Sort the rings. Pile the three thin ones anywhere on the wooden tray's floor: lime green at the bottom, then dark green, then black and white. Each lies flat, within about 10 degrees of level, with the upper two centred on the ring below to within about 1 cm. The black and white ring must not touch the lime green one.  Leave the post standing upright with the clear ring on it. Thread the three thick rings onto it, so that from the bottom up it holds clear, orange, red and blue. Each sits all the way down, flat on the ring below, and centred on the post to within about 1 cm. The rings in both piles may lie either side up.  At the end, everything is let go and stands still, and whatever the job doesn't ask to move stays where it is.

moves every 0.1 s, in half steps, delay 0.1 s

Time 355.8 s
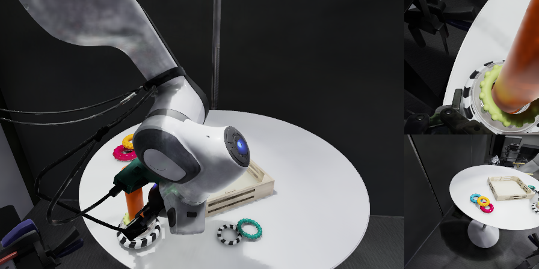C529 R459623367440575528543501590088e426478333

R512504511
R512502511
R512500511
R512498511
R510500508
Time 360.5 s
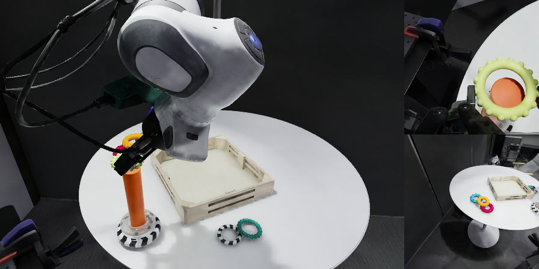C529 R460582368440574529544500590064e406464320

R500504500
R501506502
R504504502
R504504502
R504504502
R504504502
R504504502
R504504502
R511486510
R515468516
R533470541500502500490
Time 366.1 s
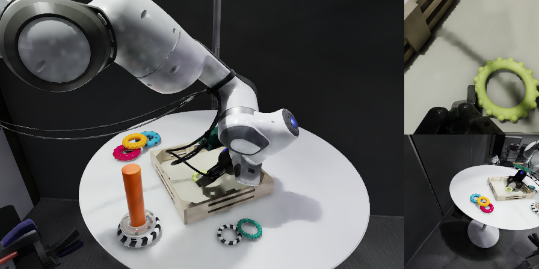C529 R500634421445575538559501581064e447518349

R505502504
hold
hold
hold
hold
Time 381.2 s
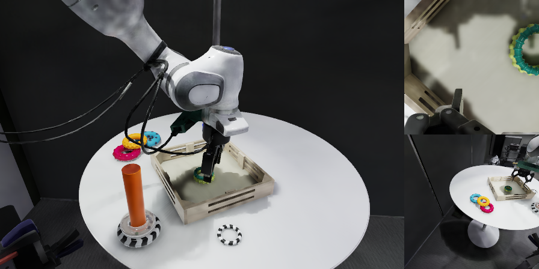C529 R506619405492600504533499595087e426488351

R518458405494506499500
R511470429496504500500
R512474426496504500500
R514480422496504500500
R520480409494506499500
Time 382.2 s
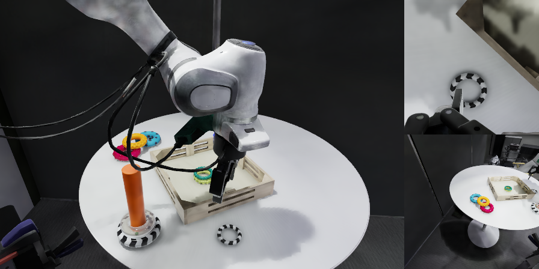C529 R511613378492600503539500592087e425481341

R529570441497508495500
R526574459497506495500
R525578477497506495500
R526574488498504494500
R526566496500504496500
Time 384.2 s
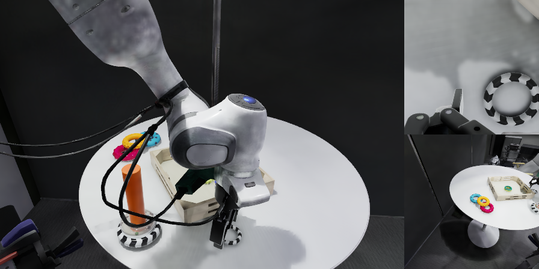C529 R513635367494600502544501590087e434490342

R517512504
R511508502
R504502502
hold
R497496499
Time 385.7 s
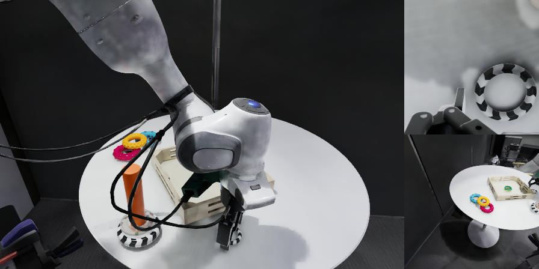C529 R516637367495600502544500590079e435492343

R494496499500500500460
R494502499500500500460
R494504499500500500460
R497504499500500500460
R497504499500500500460
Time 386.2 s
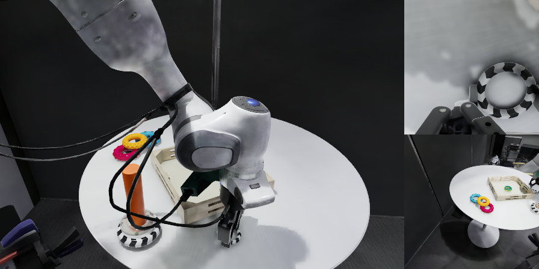C529 R516636367495600502544500590060e435491343

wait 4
R498484501
R497464502
R496432509
R496404517
R486382542
R477372560
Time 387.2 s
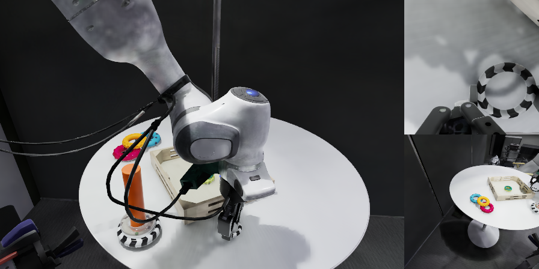C529 R516630369496600504544498590060e432488342

R471396573494502502490
R467426578492504503490
R468452577492504503490
R474478574489504502490
R481490574489504502490
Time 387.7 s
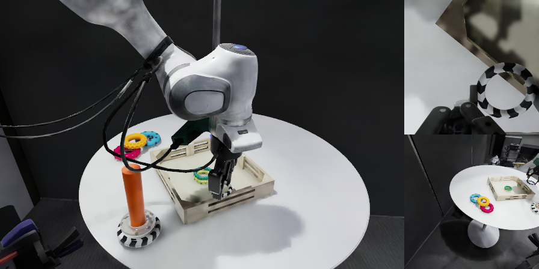C529 R509614387496600506543496590060e424481343

R487496580491504501490
R499498558491504501490
R504508562491504501490
R503514567492504503490
R500518578492502503490
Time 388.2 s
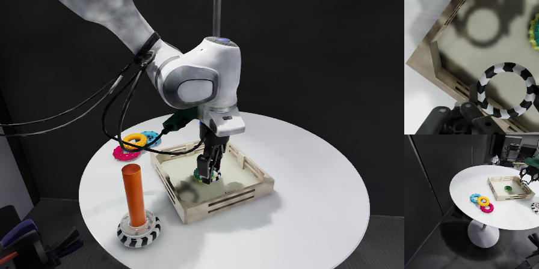C529 R504615400496600506543497590060e422483348

R499526588491502501490
R498530589491502501490
R502528574491504501490
R507530562491504501490
R511530550491504501490
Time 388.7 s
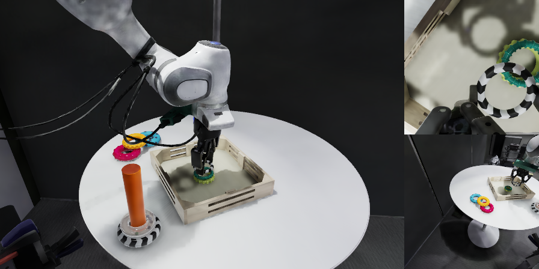C529 R500619414495600506543497590060e422487353

R514528544493504500490
R514522534493502500490
R514520526493502500490
R517518523493502500490
R516518521493504500490
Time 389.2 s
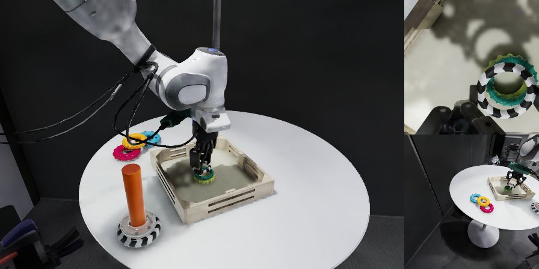C529 R499624420494600505543498590060e424492357

R515518519493504500490
R514516517493504500490
R515516516493502497490
R516518514493502497490
R518514513493502497490
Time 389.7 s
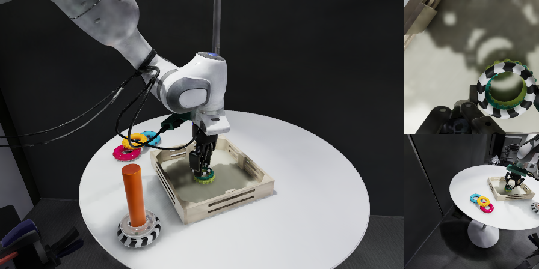C529 R498627421494600505543499590060e424494359

R519510511493504497490
R519506511495504496490
R519502511495502496490
R519500511495502496490
R519500511495502496490
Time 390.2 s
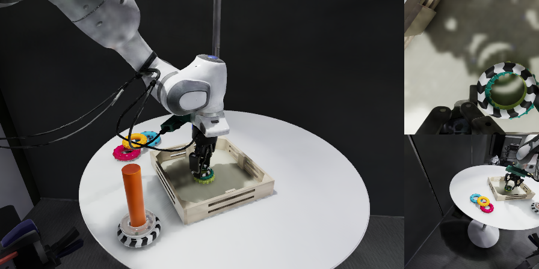C529 R498628421494600504543499590060e425495359

R517502508
R512504504
R506502498
R503500493
R501496494
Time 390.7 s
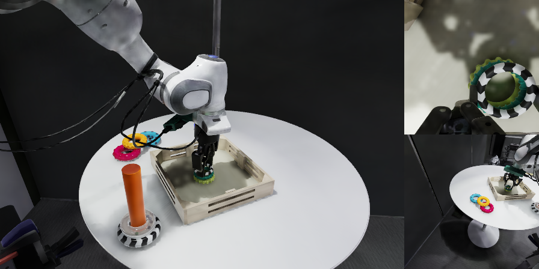C529 R501629423496600503544499590060e425497360

R498496494
R498496497
R496498498
R496498498
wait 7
R497498499501500502516
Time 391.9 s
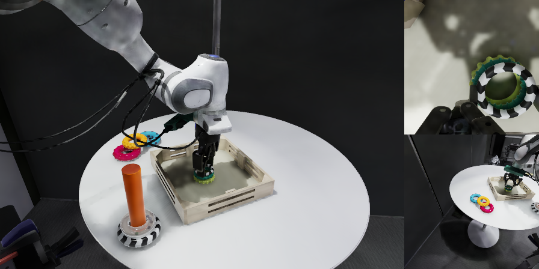C529 R501629423495600502544500590060e425498361

R497498499501500502516
R497496499501500502516
R497496499501500502509
R490480504
R484464508
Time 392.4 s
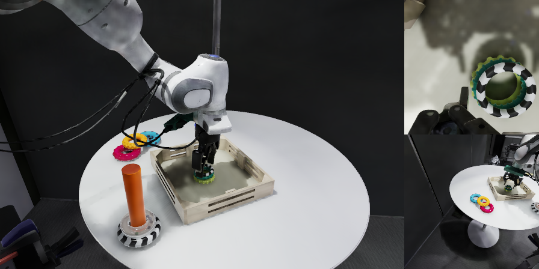C529 R501629423495600502544500590076e425497361

R461454520505510504512
R438450533510518508512
R441462530508518509508
R430472535512522511500
R423480540513526513500
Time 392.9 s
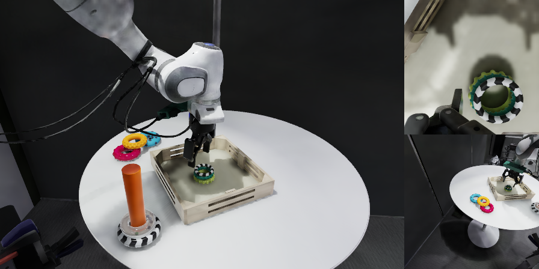C529 R495621427493600505550499587088e422492359

R418484543516528514500
R414486548516530514500
R415488552518530513500
R417490553518532510500
R420494553518532510500
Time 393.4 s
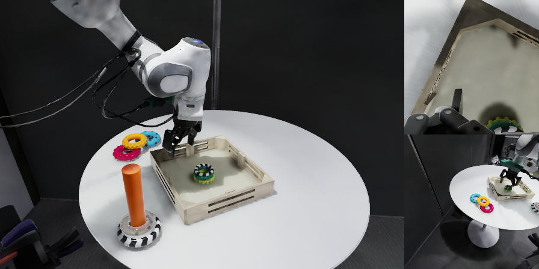C529 R478618436483597516564499577088e418488358

R419496552518534510500
R422496549518534510500
R422498549516534511500
R422498549516534511500
R427498549515534509500
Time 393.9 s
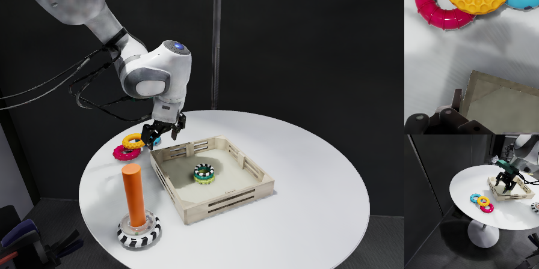C529 R463618444479594527576499565088e414485357

R427500549515534509500
R429500548515534509500
R442500539513528506500
R452502533510526505500
R462504526509524504500
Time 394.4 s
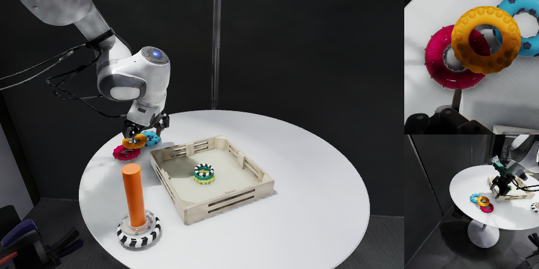C529 R447618454477589539586500550088e411484358

R468504525509524504500
R479504518507520503500
R486506516504514500500
R492508514503510498500
R494508513503510498500
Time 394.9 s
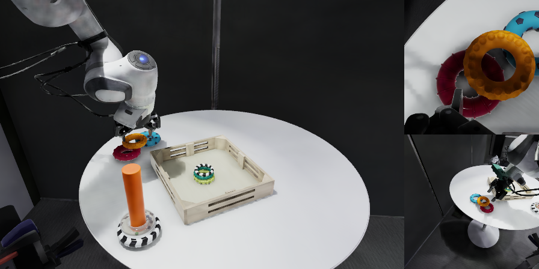C529 R441619457477587544590502544088e410484358

R494510513503510498500
R496512512502508499500
R499518513501508497500
R501522513501508497500
R503522512502508496500
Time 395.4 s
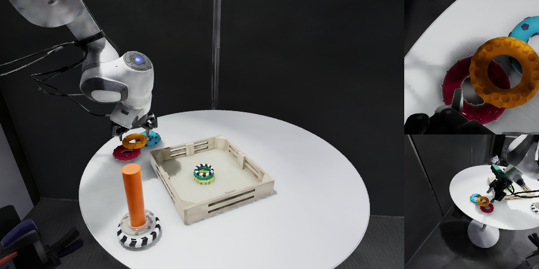C529 R439619458477587544590502543088e410484359

R506520513502508496500
R508516512502508496500
R509514511502506496500
R511512510502506496500
R511512510502506496500
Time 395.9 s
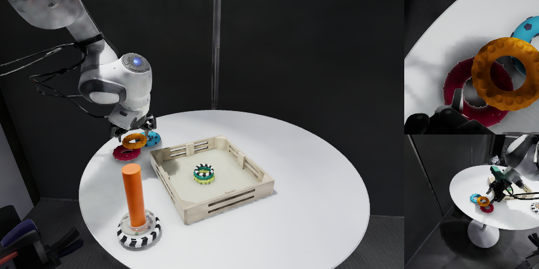C529 R438620458478587544591502542088e410484359

R508512509
R507508507
R507504507
R507500507
R504496507
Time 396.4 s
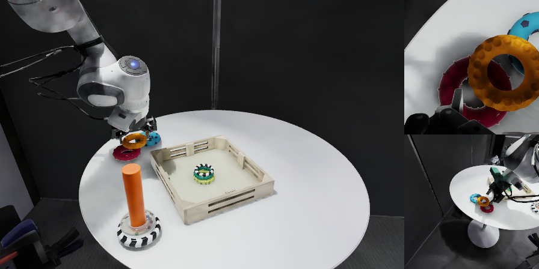C529 R439622459480587545592500540088e411485360

R503496505
hold
hold
hold
hold
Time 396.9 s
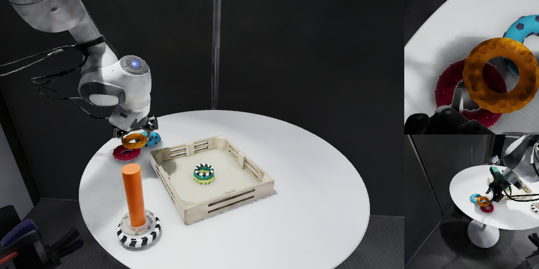C529 R439622460480587546592500540088e411486361

R497514502
R498526504
R499534506
R502538506
R503528505
R503524505
R503518505
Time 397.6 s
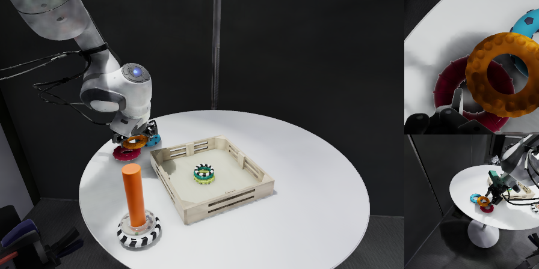C529 R438628460479587545591501540088e413489362

R502512511
R500510514
R498506515
R496504517
R498502511
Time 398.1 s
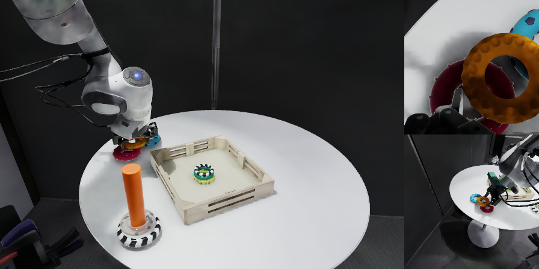C529 R438629462479586546591501540088e414491364

R498502508
R499502506
R499502503
hold
hold
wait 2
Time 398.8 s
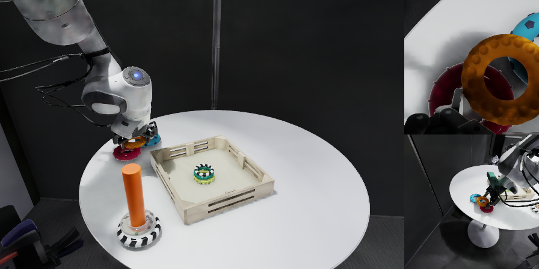C529 R438629463480586546591500541088e414491364

hold
hold
R503502501
R501502502
hold
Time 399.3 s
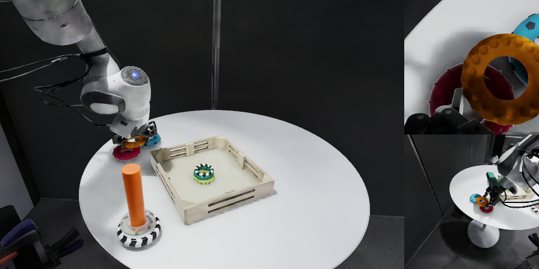C529 R438629463480586546592500540088e413491364

hold
hold
hold
hold
R500502500498500501478
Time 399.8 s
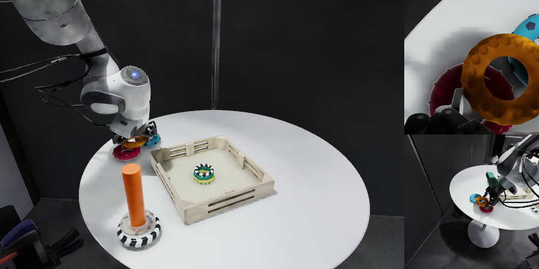C529 R438629463480587546592500540088e413492365

R500502500498500501478
R500502500499500503481
R495506496499498503487
R494506494499498503489
R494506494499498503489
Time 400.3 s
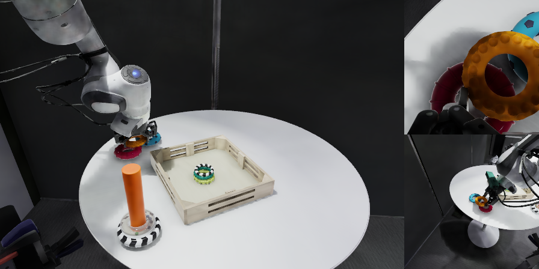C529 R438629464481587546592499539077e413492365

R494504494499498503489
R494504494
R494504494
R495504496
R495504496
R498486489
R499466484
R504440462
